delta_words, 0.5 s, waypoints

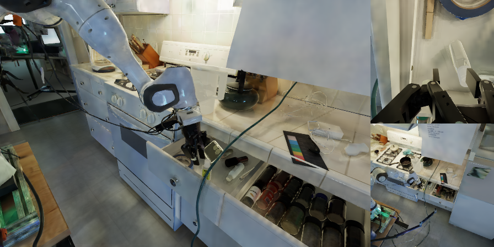R 64 447 539, 26 95 -17, 56 0 83, 41. Camera 565, 1 48 88, 100 -2 0

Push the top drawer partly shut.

R left 26 down 2 near 57 tipaway 11 cw 9 tipleft 15 close 41
